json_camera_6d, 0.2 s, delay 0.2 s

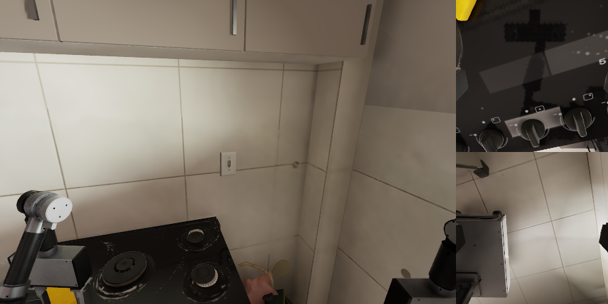R 412 419 480, -2 94 33, 100 1 1, 82. L -419 385 553, -1 95 31, 100 2 -3, 82. Base. Head 0 17. Camera 643, 1 -96 -29
{"right": {"position": [0.412, 0.419, 0.480], "rotation": [-0.004, -0.332, 0.943, 1.000, 0.015, 0.009], "gripper": 0.082}, "left": {"position": [-0.419, 0.385, 0.553], "rotation": [0.032, -0.310, 0.950, 0.999, 0.024, -0.026], "gripper": 0.082}, "base": [0.000, 0.000, 0.000], "head": [0.000, 0.298]}

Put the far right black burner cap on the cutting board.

{"right": {"position": [0.412, 0.419, 0.480], "rotation": [-0.005, -0.332, 0.943, 1.000, 0.015, 0.010], "gripper": 0.082}, "left": {"position": [-0.419, 0.385, 0.553], "rotation": [0.033, -0.310, 0.950, 0.999, 0.024, -0.027], "gripper": 0.082}, "base": [0.017, 0.010, -0.032], "head": [0.000, 0.298]}
